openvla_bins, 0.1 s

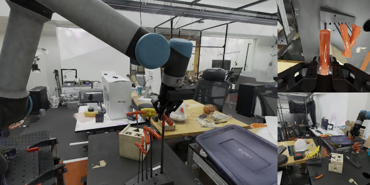R 104 96 616, -10 85 52, -95 6 -29, 19. Camera 541, 0 -98 -21

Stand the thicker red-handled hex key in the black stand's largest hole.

128 129 128 128 128 128 1
